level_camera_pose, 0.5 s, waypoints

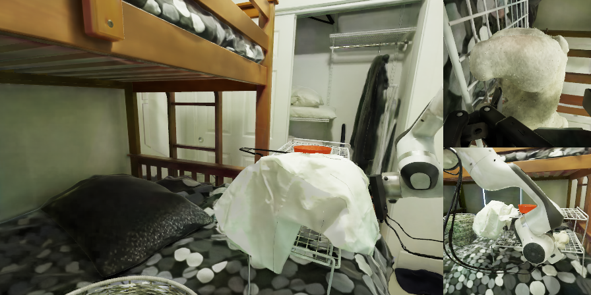R 430 337 866, -77 27 58, -21 -96 16, 88. Camera 578, 0 21 98, 100 -1 0
R608584466423527558479404516088

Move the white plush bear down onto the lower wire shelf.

R620581454422525557480403515088
